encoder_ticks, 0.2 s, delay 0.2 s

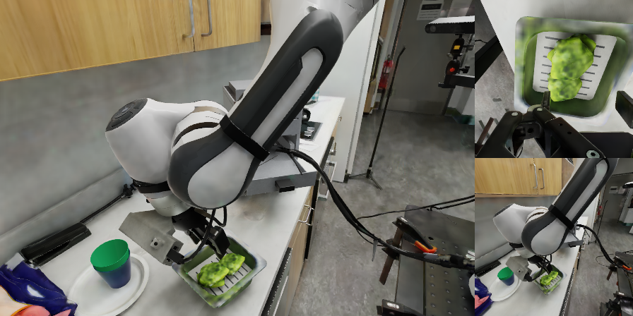R joints 14 34 16 -106 -25 123 138, 530 243 118, -9 -29 -95, 100 -5 -8, 73. Camera 241 512 545, 53 -70 -47, -80 -59 -3
2213,2438,2230,845,1760,3444,3616,73

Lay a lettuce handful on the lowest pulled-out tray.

2204,2418,2236,788,1785,3537,3698,72
